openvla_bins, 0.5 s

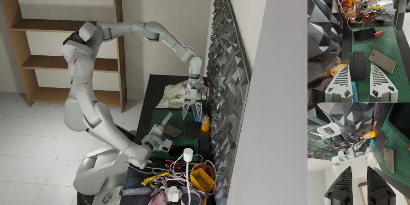R 81 91 1766, 45 -54 72, -25 69 68, 60. L 225 91 1909, -4 97 26, -99 -8 11, 82. Camera 1244, 0 -83 -56

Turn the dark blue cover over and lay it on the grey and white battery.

done
